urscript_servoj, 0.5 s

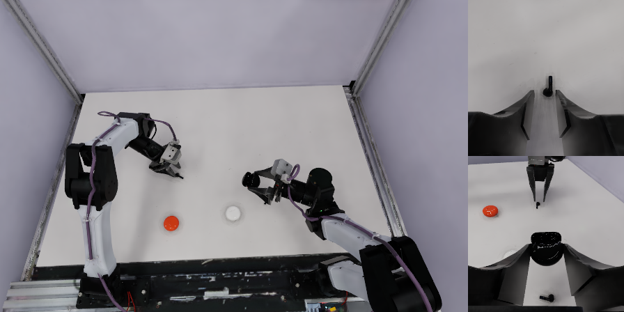R joints 13 71 18 45 -50 -14, 274 -108 156, 43 90 -9, 90 -42 13, 49. L joints -7 133 101 -73 47 113, 384 151 33, -27 -71 -66, -92 39 -4, 31. Camera -83 -31 918, 50 -2 -86, -4 -100 0
servoj([0.2336, 1.2465, 0.3171, 0.7815, -0.8756, -0.2504]) # right
rq_move(104) # right
servoj([-0.1281, 2.3158, 1.7694, -1.2779, 0.8204, 1.9682]) # left
rq_move(160) # left

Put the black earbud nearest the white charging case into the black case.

rq_move(233) # right
servoj([-0.1271, 2.3490, 1.7598, -1.2672, 0.8266, 1.9580]) # left
rq_move(161) # left
